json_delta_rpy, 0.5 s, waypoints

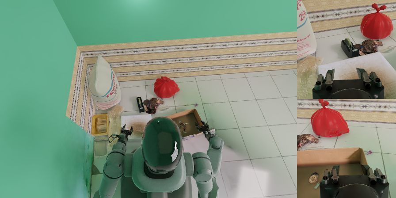R 426 -379 218, 77 22 -60, 28 -96 0, 55. L 366 247 235, 81 -8 -59, -11 -99 -2, 55. Camera -90 34 1624, 46 3 -89, 4 -100 -1

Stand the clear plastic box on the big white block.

{"right": {"position": {"x": 7.4, "y": -27.7, "z": -16.5}, "rotation": {"roll": 0.6, "pitch": 1.5, "yaw": 0.9}}, "left": {"position": {"x": -56.3, "y": 45.0, "z": -18.8}, "rotation": {"roll": 2.2, "pitch": 1.1, "yaw": 4.0}}}
